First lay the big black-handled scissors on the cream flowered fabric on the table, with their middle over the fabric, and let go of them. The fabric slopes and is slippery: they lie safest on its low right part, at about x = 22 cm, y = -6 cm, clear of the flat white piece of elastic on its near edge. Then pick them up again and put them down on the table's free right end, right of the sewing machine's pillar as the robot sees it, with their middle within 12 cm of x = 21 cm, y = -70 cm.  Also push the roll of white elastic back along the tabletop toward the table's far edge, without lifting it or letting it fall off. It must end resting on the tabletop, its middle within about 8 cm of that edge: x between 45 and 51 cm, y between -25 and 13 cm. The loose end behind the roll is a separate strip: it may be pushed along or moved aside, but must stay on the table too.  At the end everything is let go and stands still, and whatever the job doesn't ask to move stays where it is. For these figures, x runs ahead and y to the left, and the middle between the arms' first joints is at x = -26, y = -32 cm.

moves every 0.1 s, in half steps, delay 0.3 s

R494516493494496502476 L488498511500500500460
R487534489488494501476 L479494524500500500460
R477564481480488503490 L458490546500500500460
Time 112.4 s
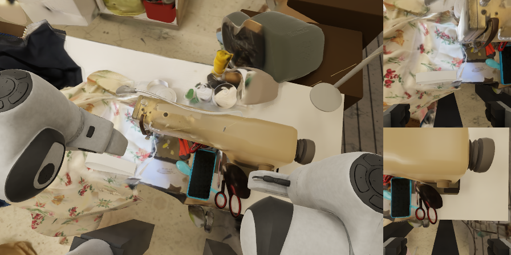C573 R554641257502600501597499478078e527555145 L440641285500600500597500475078e413555174

R470580479474484503509 L449490559500500500476
R463600468466480505500 L432486573
R458610467464476505500 L426482581
R461620471466480505500 L420480589
R467622477474482503500 L422480588
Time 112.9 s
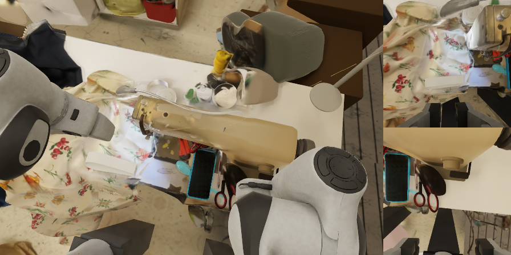C573 R549656252500599483599498488054e530552155 L431639295500600500597500476015e415552181

R473616484486490502500 L421480587
R476610488 L421480587
R483588490 L429482578
R486576493 L438486572
R492550500 L452486556
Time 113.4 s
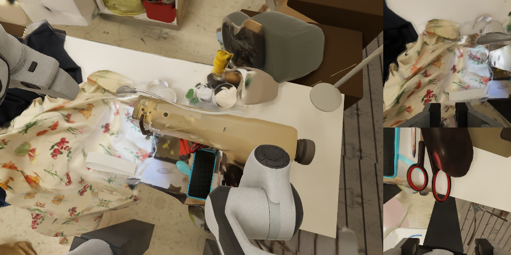C573 R540686244501592460600501503053e535549185 L410634317500600501597500476015e416549201

R494536500 L459488548
R496514501 L473492532
R499504502 L479496524
L490500511
L497500505
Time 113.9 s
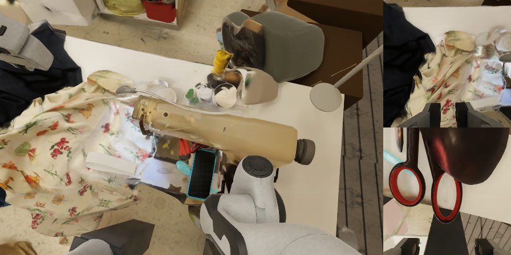C573 R537701242500592461600501503053e537552202 L396630333500600500597500475015e417549217

hold
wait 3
R499516502
R499530502
R499538502
R501532504
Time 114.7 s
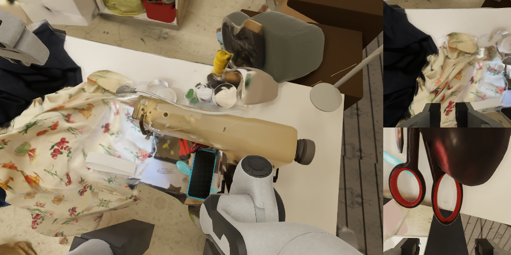C573 R537702242501592461600501503053e537553204 L394630335500600500597500475015e417550220

R503524503
R501524502
R500522500
R500522500
R501512502
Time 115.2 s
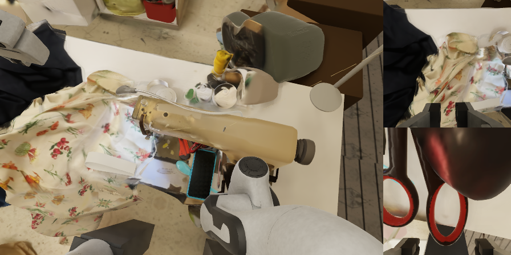C573 R537709243501592461600501503053e538557213 L394630335500600500597500475015e417550220

R501504502
hold
hold
hold
hold
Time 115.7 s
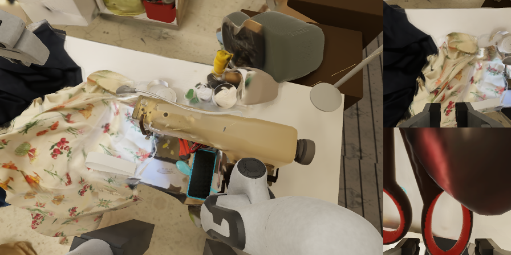C573 R537713243501592461600501503053e539559217 L394630335500600500597500475015e417550220

R499498498500498500460
R499498498500498500460
R501500498500500500460
R502500499500500500460
R500500500500500500460
R500498484
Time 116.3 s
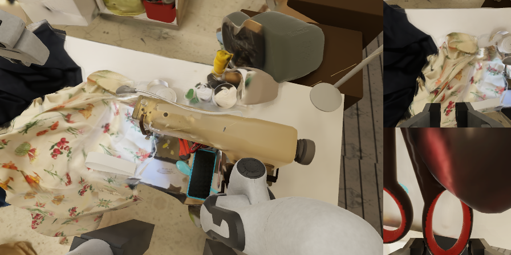C573 R537713243501592461600501504040e539559217 L394630335500600500597500475015e417550220

R502494467
R501490448
R501486446
R493482448
R484478453
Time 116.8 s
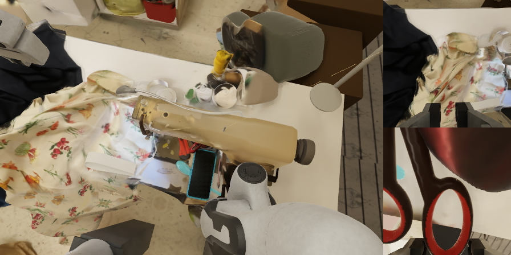C573 R537712238501592460600500504040e538558214 L394630335500600500597500475015e417550220

R463474477502494501490
R448472497502488501490
R420466517504484499490
R406460520504482499490
R389462527504484501490
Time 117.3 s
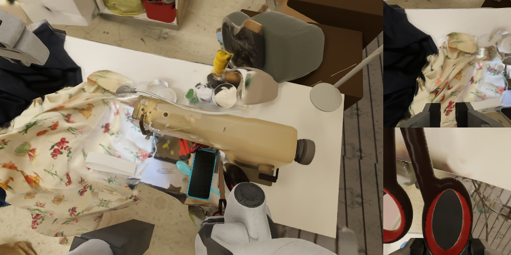C573 R532707228502592462600501507040e535553203 L394630335500600500597500475015e417550220

R382468531504490501490
R377478536505494503490
R377484536502494501490
R380486539501494502490
R379486544502494501490
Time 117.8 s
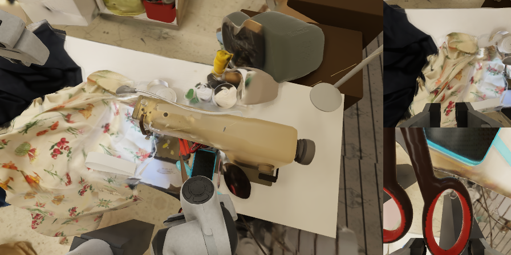C573 R505698234507594467598500521040e526551194 L394630335500600500597500475015e417550220

R380488548502504501490
R382492547502512501490
R384498555502520501490
R385498559504528499490
R387500565504532499490
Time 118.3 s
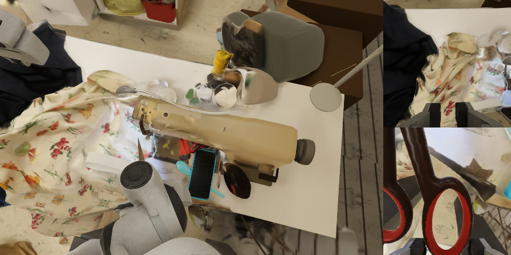C573 R473694245506595471597501523040e520554203 L394630335500600500597500475015e417550220

R390500570504532501490
R410504590506532500490
R426506604510534499490
R453506615514534496490
R468508616515532496490
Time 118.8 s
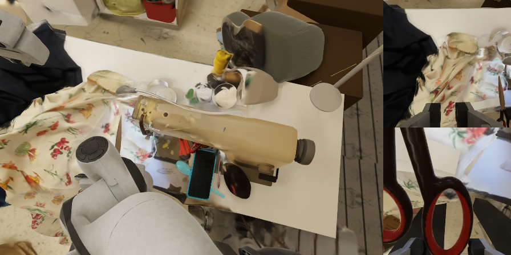C573 R444693262497597475600502495040e512563218 L394630335500600500597500475015e417550220

R480508598516526498490
R482510583512522499490
R488524557510516499490
R491536546509510502490
R495552522507504504490
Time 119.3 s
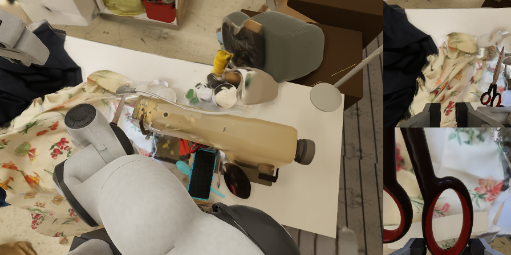C573 R434694289493599488594503467040e505574228 L394630335500600500597500475015e417550220

R500558508505500505490
R501546502505498505490
R501534502
R501514504
R499504502
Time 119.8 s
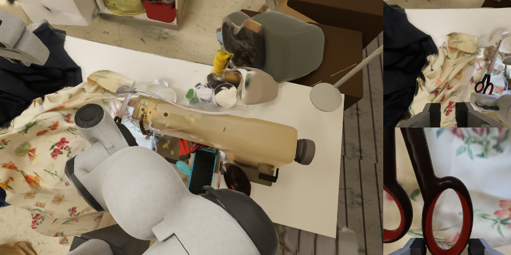C573 R433705297490599495592507462040e502581233 L394630335500600500597500475015e417550220

R499500502
R501500502
R501502502
hold
hold
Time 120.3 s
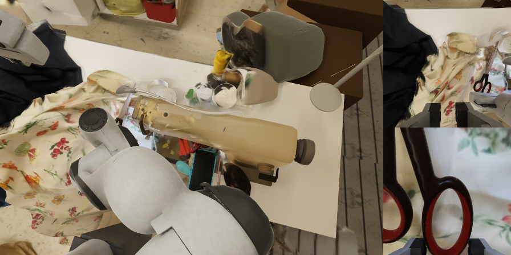C573 R433708297489599496592509463040e501583234 L394630335500600500597500475015e417550220

hold
R499506502
R500510500
R500512500
R500510500
R501510502
R501510502
R500512500
R500500500
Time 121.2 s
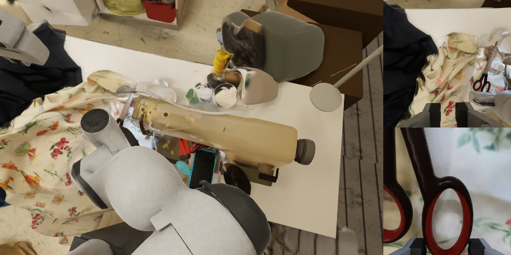C573 R433710297489599496592509463040e500584235 L394630335500600500597500475015e417550220

R500500500
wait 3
R502502499500500500514
R502502499500500500514
R502502499500500500514
R500500500500500500505
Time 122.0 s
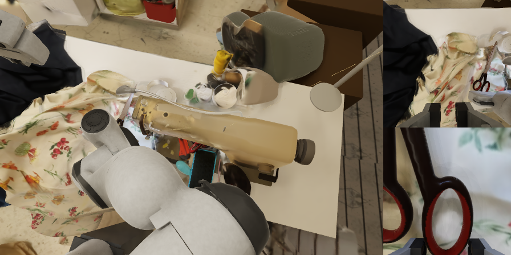C573 R433711297489599496592509463040e500585235 L394630335500600500597500475015e417550220

hold
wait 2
R499486498
R499472498
R500458494510500499500
R504456491520500499500
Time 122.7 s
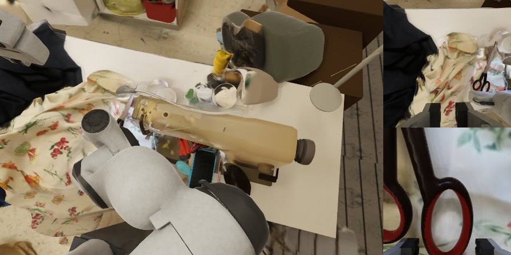C573 R433711297489599496592509463054e500584234 L394630335500600500597500475015e417550220

R507464486524502498500
R506470484522502496500
R506478492518500497500
R505484495512500499500
R506494498
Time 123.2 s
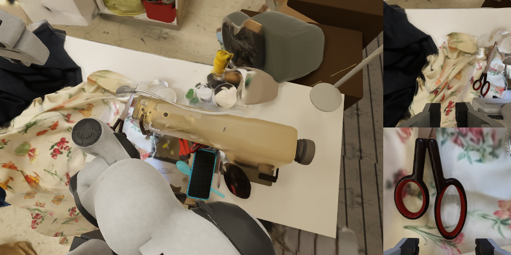C573 R432701296489599510592513464054e500577228 L394630335500600500597500475015e417550220

R504498501
hold
hold
hold
hold
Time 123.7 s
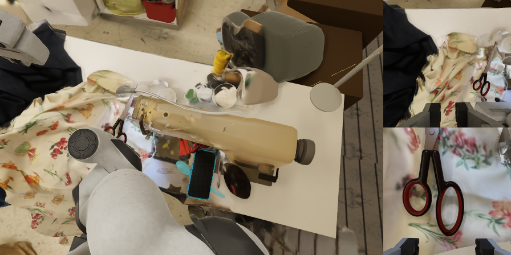C573 R433698295490598517592515465054e498575224 L394630335500600500597500475015e417550220

R502516501498500501500
R501532502496500501500
R497542505494500502500
R494540508494500502500
R496528507
R498524509
R496522507
R496522509
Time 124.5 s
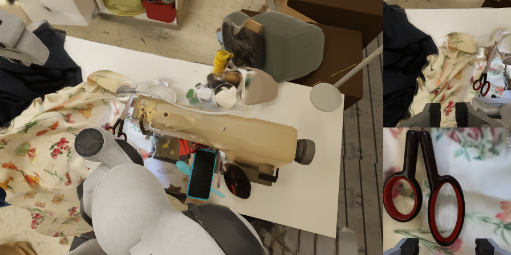C573 R433706295490599513592514464054e497579228 L394630335500600500597500475015e417550220

R498514507
R499504504
hold
hold
hold
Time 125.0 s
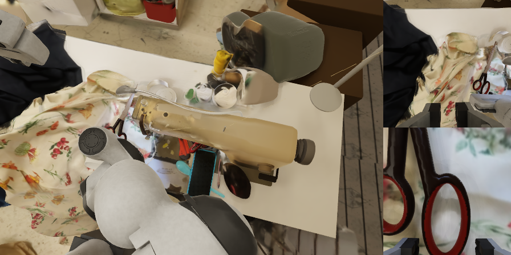C573 R433711297490599513592514464054e496583230 L394630335500600500597500475015e417550220

R500500500500500500460
R500500500500500500460
R500500500500500500461
R500500500500500500461
R500500500500500500461
R499480498500496500490
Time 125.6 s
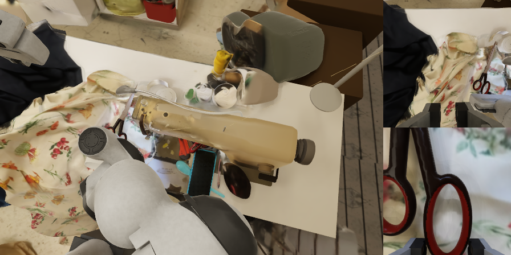C573 R433711297490599513592514464039e496582230 L394630335500600500597500475015e417550220

R499462496500494500490
R499434488498492499490
R502422483496488499490
R507420469495476495490
R514426457496466491490
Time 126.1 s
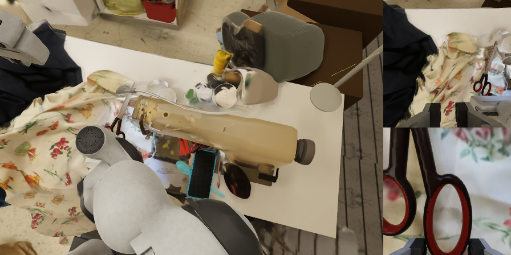C573 R432706296490599513593514467039e497579228 L394630335500600500597500475015e417550220

R525420436494456485490
R532408426494450483490
R554396436497460490490
R567394454500472500490
R583402462501476502490
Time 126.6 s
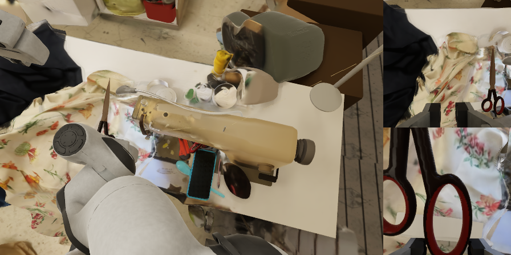C573 R435685285495600506600505497039e507565217 L394630335500600500597500475015e417550220

R583402460500478500490
R591416460502482499490
R605430460501482502490
R621460465501488502490
R625474465
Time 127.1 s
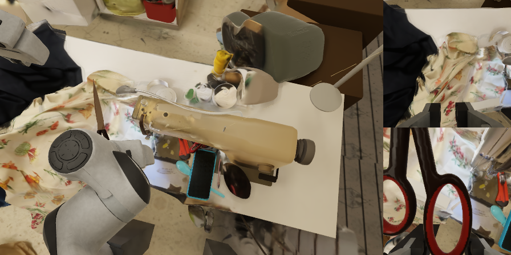C573 R454658273496600505597503523039e523551191 L394630335500600500597500475015e417550220

R627492465
R627496465500498500490
R628498469
R628496469500496500490
R628498469
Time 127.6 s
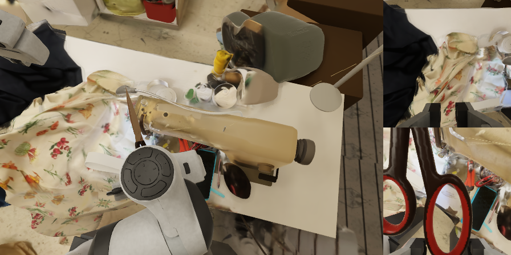C573 R485650264495600505595503530039e536550164 L394630335500600500597500475015e417550220

R630498468
R630496468501498498490
R630496468
R630496468501496498490 L515504502498498501500
R630498468 L533508506
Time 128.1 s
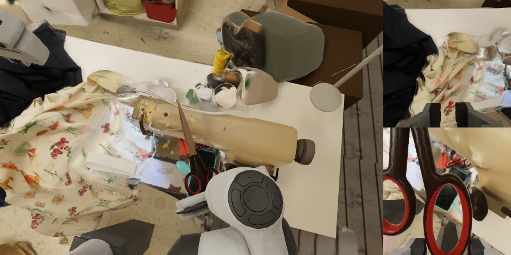C573 R519650255494600505595504532039e542556143 L394630335500600500597500475015e417550220

R631498470 L562516515494500502500
R631500470500498500490 L577522519492500502500
R632504476498508499490 L597528524490498503500
R633508480495520497490 L610528525490498503500
R632518491493532496490 L616528526488500503500
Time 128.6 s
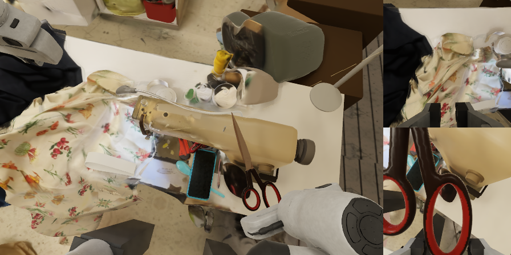C573 R553649247494600506594503534039e539562132 L403632337499600497597500476015e418550223

R628524498493540498490 L615530528488500503500
R616544503491546496490 L611530529488498503500
R603560506491548496490 L613530529490498503500
R567592510489534497490 L614530526488500503500
R538608513487522499490 L612532527488500503500
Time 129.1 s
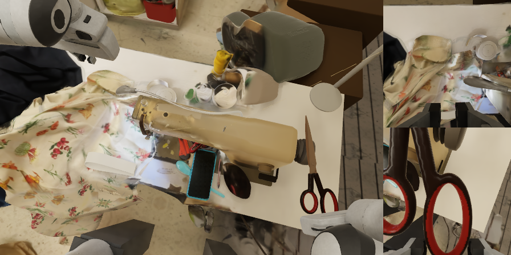C573 R586654243496600502600504507039e537555146 L433641343497599487597500476015e426554235

R510622516487518499490 L603550521482498503500
R501624518487518499490 L596566512478496502500
R496620516488516501490 L572592498471492501500
R498612517490514501490 L555602490468490502500
R500590516494512500490 L534608481465490501500
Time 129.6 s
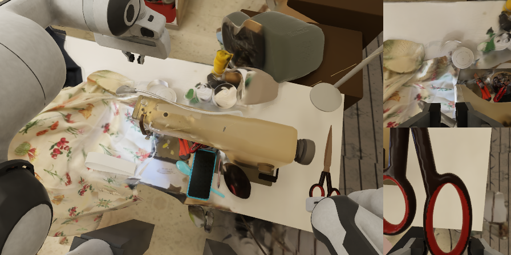C573 R598681245497600492598502480039e547550181 L462652348494597474597499476015e436565251

R499576511494510500490 L530608482465490501500
R500550506496506501490 L520600474473492501500
R502536506498504501490 L511592470484494500500
R502524506 L500568469494498500500
R501522502 L494554470
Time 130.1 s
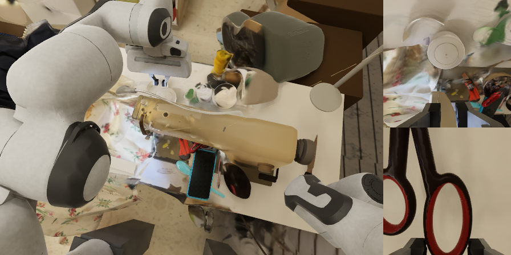C573 R597706247495599484595500468039e552559213 L474681343496584446599495485015e443583268

R502522501 L494538479
R502522501 L495526483
R501512504 L498508492
R501504502 L499500498
hold
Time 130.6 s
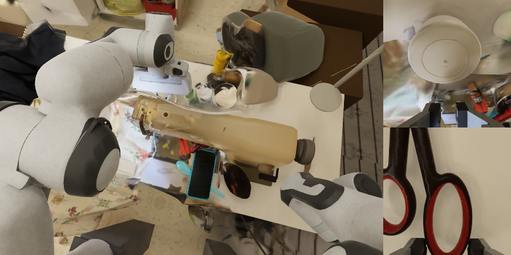C573 R597712248495598483594499467039e554563220 L474698336496581442599495487015e445589271

hold
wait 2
R500500500500500500515
R500500500500500500515
R498500501500500500515
hold
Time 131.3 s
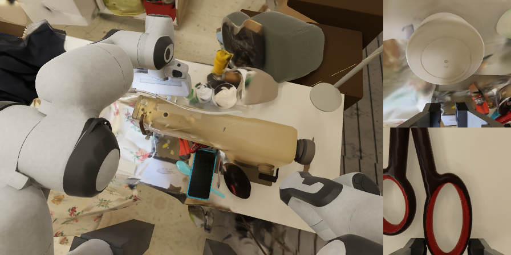C573 R597714248495598483594499467039e555564221 L474698336496581442599495486015e445589271

hold
hold
hold
hold
R499484498
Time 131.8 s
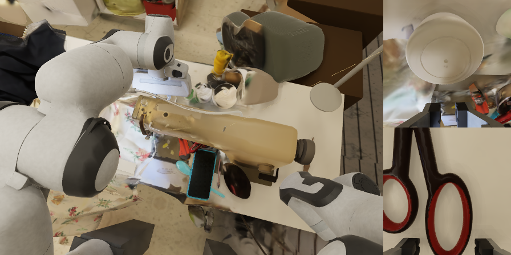C573 R597713248495598483594499467053e555563220 L474698336497581442599494487015e445589271

R499466496
R498436492
R497420490
R497422488
R497432490
R498454492
R497468497
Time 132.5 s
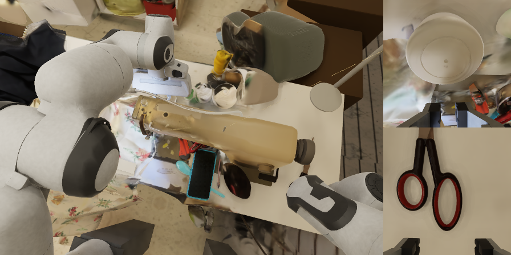C573 R597700247495599484594500467053e551557209 L474698336497581442599495487015e445589271

R497486497
hold
hold
hold
hold
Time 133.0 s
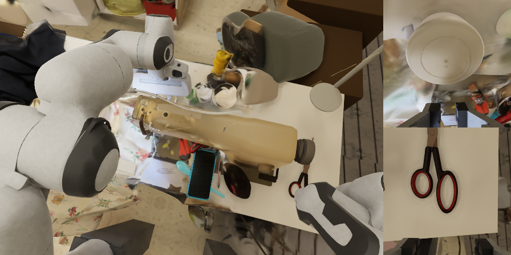C573 R596691246495599484594499467053e549552196 L474698336497581442599495487015e445589271

L498512492
L498526484
L498536484
L499534488
L501526504504500499500
L502522516508500498500
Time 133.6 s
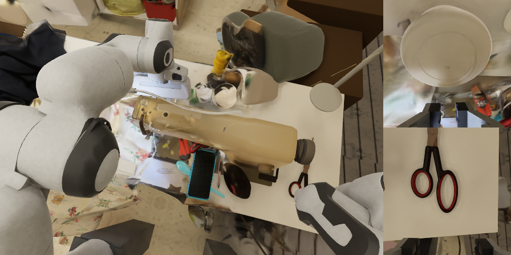C573 R596691246495598484594499467053e549552196 L473701334497581442599495487015e445589271

L507514535512500497500
L508510547515500496500
L508510556518500497500
L508508554516500498500
L508508556516500498500
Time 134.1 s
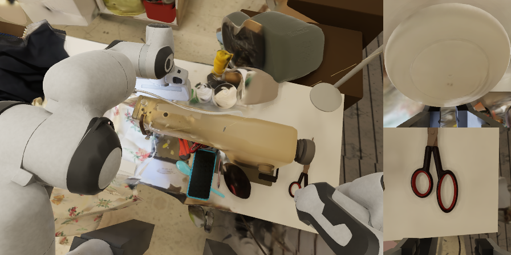C573 R596691245495598483594499467053e549552196 L474707337498585448599494487015e445591272

L508506556516500498500
L508506554516500498500
L510504553516502498500
L508504556518502497500
L508504554516500498500
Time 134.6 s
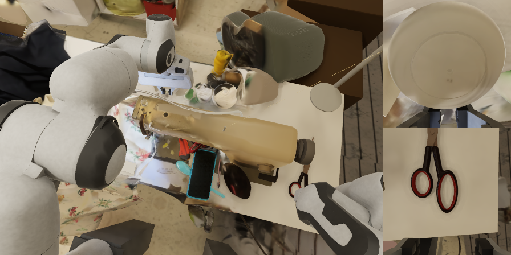C573 R596691246495598483594499467053e549552196 L477708352501593462599494486015e446595275

L507504542512500499500
L506504531510500497500
L503502518
L500502506
hold
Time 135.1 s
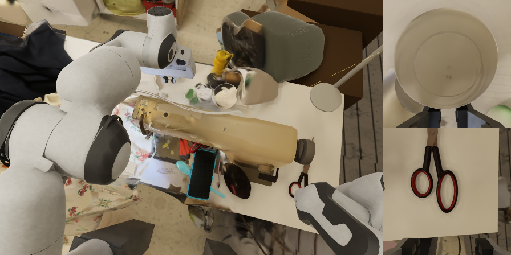C573 R596691246495598483594499467053e549552196 L479708364503597475599493485015e446600276

hold
hold
hold
hold
hold
L499484488499500502538
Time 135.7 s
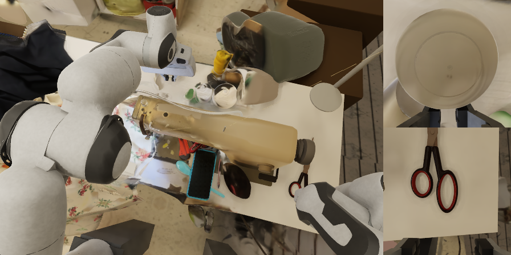C573 R596691246495598483594499467053e549552196 L479709366504597477599493485015e446600277

L496468476500500500538
L494432470500500500524
L492412471
L494412477
L497424480
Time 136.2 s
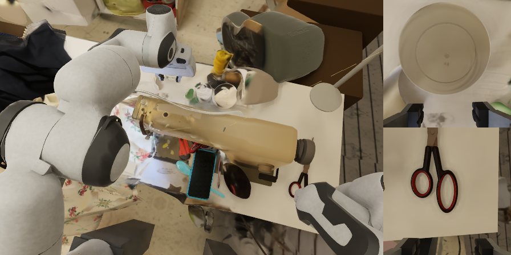C573 R596691246495598483594499467053e549552196 L479704363503597476599493485053e446596275

L496450486
L497466490
L497486495
L497498497
hold
